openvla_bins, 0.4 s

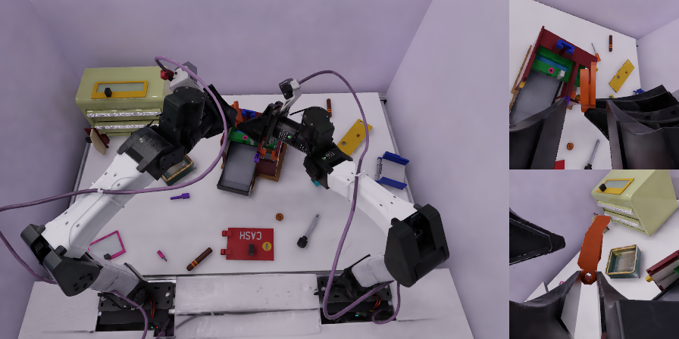R -28 -115 801, -85 -47 25, 43 -32 84, 17. L -72 -135 763, 29 -57 77, 83 -25 -50, 44. Camera 958, 1 -51 -86

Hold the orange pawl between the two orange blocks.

128 128 128 128 127 127 0 135 117 142 126 131 123 127
